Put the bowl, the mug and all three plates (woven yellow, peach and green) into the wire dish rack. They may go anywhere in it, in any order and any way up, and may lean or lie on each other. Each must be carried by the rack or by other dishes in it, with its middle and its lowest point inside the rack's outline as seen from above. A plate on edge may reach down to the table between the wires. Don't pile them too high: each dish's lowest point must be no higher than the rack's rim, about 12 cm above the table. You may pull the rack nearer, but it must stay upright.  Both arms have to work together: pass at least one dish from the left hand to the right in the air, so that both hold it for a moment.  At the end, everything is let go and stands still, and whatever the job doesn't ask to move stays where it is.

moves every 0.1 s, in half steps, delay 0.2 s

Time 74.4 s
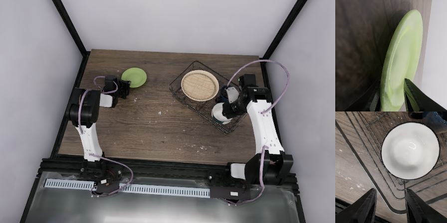C563 R567703353485596523594507532031 L444741421533553578520415549006

L500494498504502498495
L500494498504502498495
L498494498
L498494498
L498494498
L500496498
L500494498
L500496498
L500496498
L500496498
L500496498
L500496498
L500496498
L502496498
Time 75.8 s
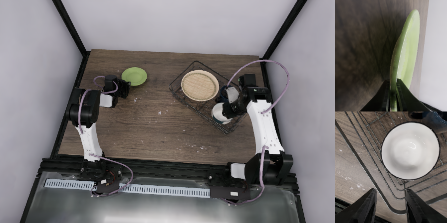C563 R567703353485596523594507532031 L444741421533552579520415548006

L502496500
L502496500
L500494502
L500494502
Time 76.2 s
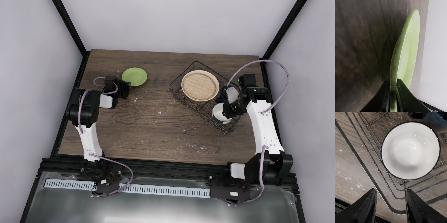C563 R567703353485596523594507532031 L445741420534552579519414548006

L500496502
L500496502
L498496502
L500494502
L500496502
L498496502
L498496502
L500464502506500498495
L500432502512500495495
L520394495516502495495
L541358489520506493495
L579348479516510495495
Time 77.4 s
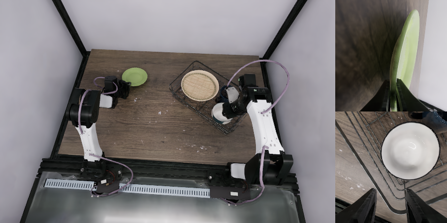C563 R567703353485596523594507532031 L445739420535551579518414547006

L608362467510514499495
L624390460500516502495
L620404460494514504495
L608402465494510506495
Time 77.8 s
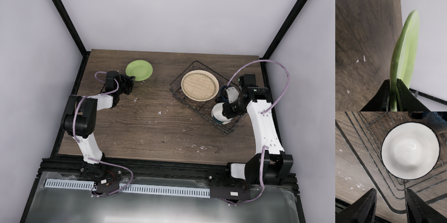C563 R567703353485596523594507532031 L460720415544544578520410539006

L602394466496508506495
L590400468498506506495
L578408469498504506495
L566420472498502506495
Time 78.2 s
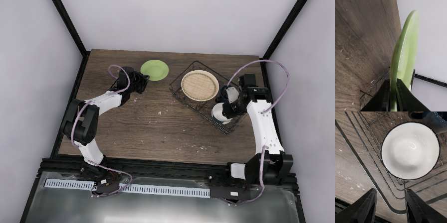C563 R567703353485596523594507532031 L480710409551548572526412540006

L539436482
L543440481500500504495
L551444479502500504495
L569440476502504504495
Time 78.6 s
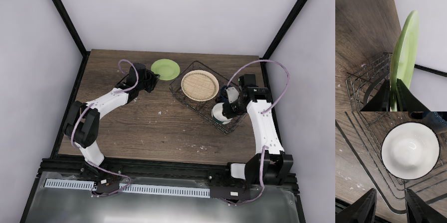C563 R567703353485596523594507532031 L490704405553551568530414541006

L559446480
L559462482500504504495
L557486484498502506495
L571496482496502506495
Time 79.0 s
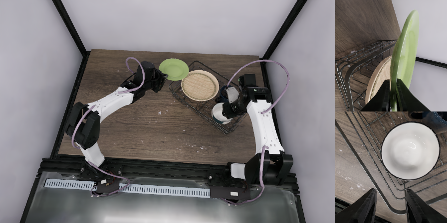C563 R567703353485596523594507532031 L501697401557550565532413538006

L559494482498502506495
L563490480498504504495
L561488484500502504495
L573488485500504504495
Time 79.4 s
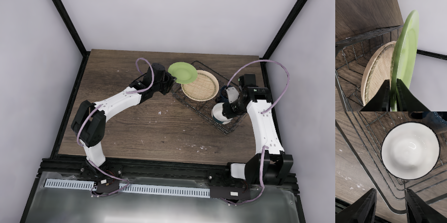C563 R567703353485596523594507532031 L512700396559554560536416539006

L557490488
L561498482500504504495
L559500482500502504495
L563496486502502504495
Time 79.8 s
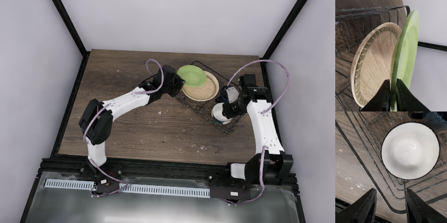C563 R567703353485596523594507532031 L522702393562555556539417539006

L557494486
L538504492502500504495
L518508499
L508510507504494502495
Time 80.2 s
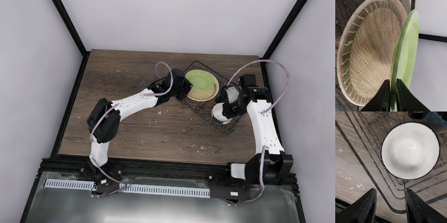C563 R567703353485596523594507532031 L532705390563557553542418538006

L507508510504494500495
L506500508506496500495
L504502506506496500495
L502506504504496500495
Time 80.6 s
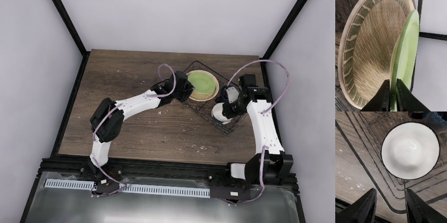C563 R567703353485596523594507532031 L532708390562557553543418539006

L500512504
L500518502
L500518502
L500512502
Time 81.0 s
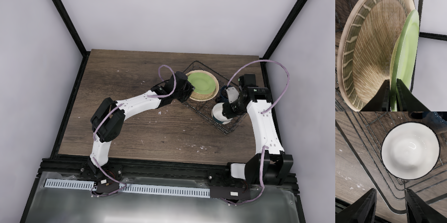C563 R567703353485596523594507532031 L533710390563557553542418538006

L500502504504496502495
L502496504504496502495
L502492504504496502495
L502494504504496502495
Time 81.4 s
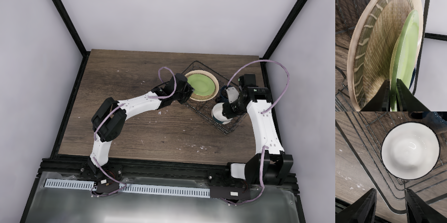C563 R567703353485596523594507532031 L532712390562557553542418539006

L502492504504496502495
L502492504504496502495
L502490504504496500495
L502490504504496500495
L502492504504496502495
L502492504506496502495
L502490504506496502495
L500490504504496502495
L500492504504496502495
L500492504504496502495
L500492504504496502495
L500492504504496502495
L500492504504496502495
L502492502
L502492502
L502492502
L500492504
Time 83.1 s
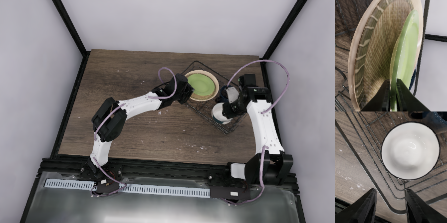C563 R567703353485596523594507532031 L532713390561557554543418539006

L500492504
L500492502
L500492504
L502492502
L502492502502500498520
L502492502502500498520
L502492502502500498518
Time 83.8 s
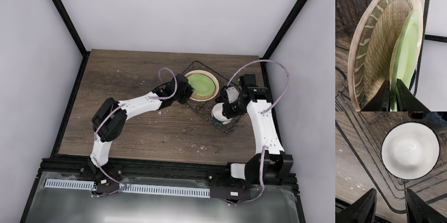C563 R567703353485596523594507532031 L532713390561557555543418538007

L502494502
L489482491
L477470481
L466456470
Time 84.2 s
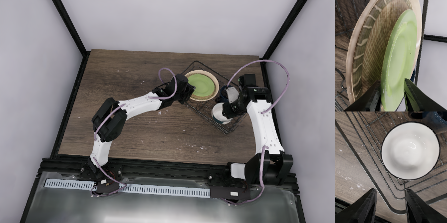C563 R567703353485596523594507532031 L532712390561557555542418538024

L455442461
L443410449
L432394440
L419390429
L411394421
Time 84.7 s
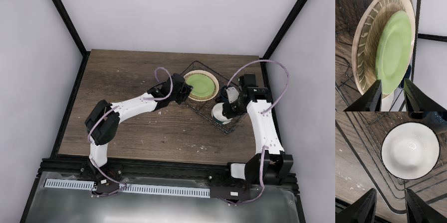C563 R567703353485596523594507532031 L527702386562555556541416537024

L430438438494500506500
L451484457493500510500
L472524474489500513500
L483546481487500515500
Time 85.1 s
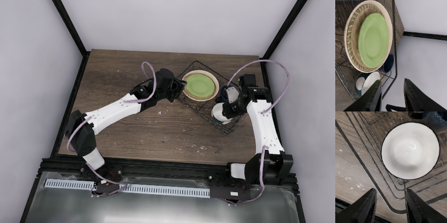C563 R567703353485596523594507532031 L518683378565549558536413533024

L485540485489502513500
L487534487491500511500
L489532489493500508500
L489530489493500508500
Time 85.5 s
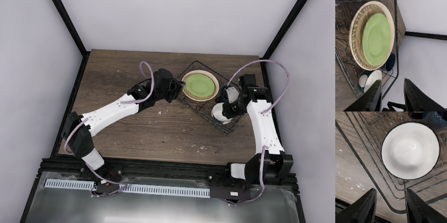C563 R567703353485596523594507532031 L517685377563552557539415535024

L489530489493500508500
L489530489493500508500
L489528489493502508500
L491528489493502508500
L491528489492502506500
L491528489492500506500
L491528489492502506500
L491528489492502506500
L491528489494502506500
L491528489494502506500
L491528489494502506500
L491522491494502506500
L493520490494502506500
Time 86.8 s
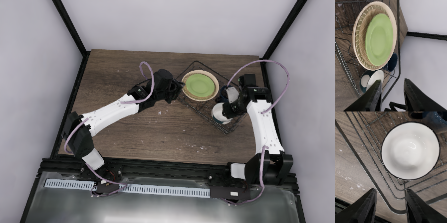C563 R567703353485596523594507532031 L517686377563553557540416536024

L493516490494502504500
L493516490494502504500
L493516490496502504500
L493516490496502504500
L493516490494502504500
L494514492496502504500
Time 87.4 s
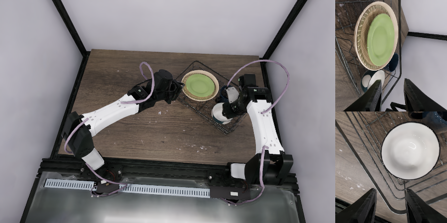C563 R567703353485596523594507532031 L517687377562554557540416536024

L496512492
L494512492
L496512492
L496512492
L496512492
L494512492
L494512492
L496512492
L496512492
L496512492
L496512492
L494512492
L496510492
L496506494
L498500494
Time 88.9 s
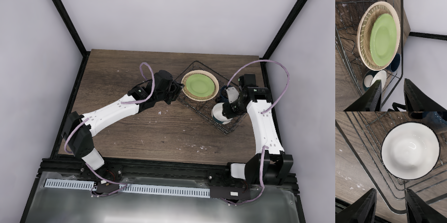C563 R567703353485596523594507532031 L516688376561556556541417537024

L498500496
L498500496
L500498496
L498498496
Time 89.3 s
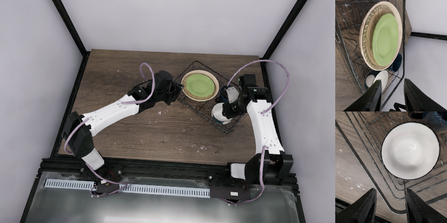C563 R567703353485596523594507532031 L516689376561556556542417537024

L500498496
L500498496
L500498496
L500498496
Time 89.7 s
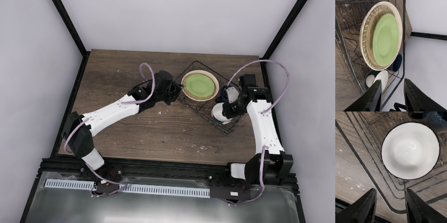C563 R567703353485596523594507532031 L516689376561556556542417538024

L500498496
L500498496
L500498496
hold
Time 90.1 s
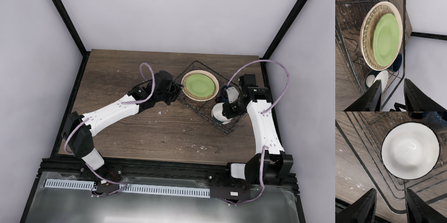C563 R567703353485596523594507532031 L516689376561556556542417538024

L498496498
L500496498
L500496498
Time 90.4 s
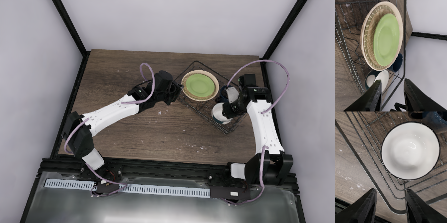C563 R567703353485596523594507532031 L516689376561556556542417538024

L500496498
L500496498
L500496498
L500496498
L500496498
done
